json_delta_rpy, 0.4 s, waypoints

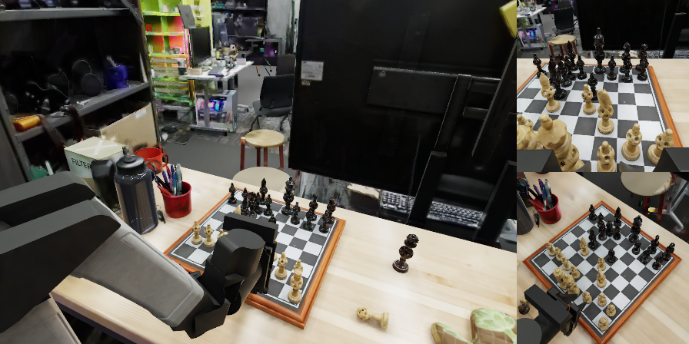R 361 -85 75, 94 7 -33, 6 -100 -2, 31. Camera -73 -256 566, 81 33 -49, 39 -92 3

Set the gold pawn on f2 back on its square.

{"arm": {"position": {"x": 17.9, "y": 0.3, "z": -10.9}, "rotation": {"roll": 0.1, "pitch": 0.0, "yaw": -0.1}, "grip": 0.41}}
